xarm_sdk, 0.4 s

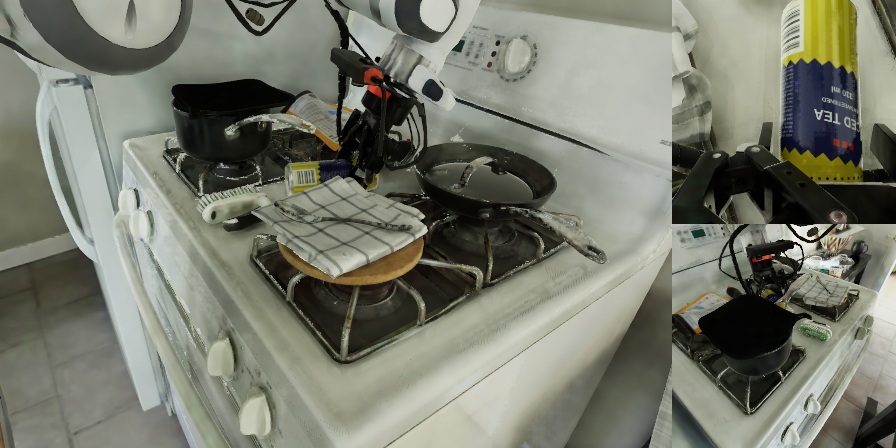R 653 126 31, -46 16 -87, 38 92 -3, 74. Camera 228 -377 351, 54 65 -53, 79 -62 4
arm.set_servo_cartesian([653.2, 125.7, 30.7, -178.0, -29.1, 156.7])
arm.set_gripper_position(715)

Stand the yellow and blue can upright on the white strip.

arm.set_servo_cartesian([660.5, 128.3, 33.5, -179.8, -29.2, 157.1])
arm.set_gripper_position(716)
